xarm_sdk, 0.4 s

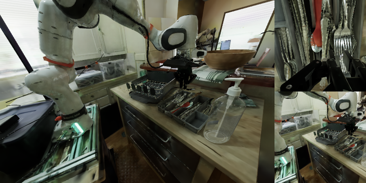R 652 -186 144, 7 0 -100, -10 99 -1, 20. Camera 215 -554 383, 30 85 -43, 92 -38 -11
arm.set_servo_cartesian([651.8, -186.0, 144.2, -179.5, 4.1, -174.1])
arm.set_gripper_position(198)

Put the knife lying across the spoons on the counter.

arm.set_servo_cartesian([691.5, -201.2, 93.3, -180.2, 5.1, -173.6])
arm.set_gripper_position(203)
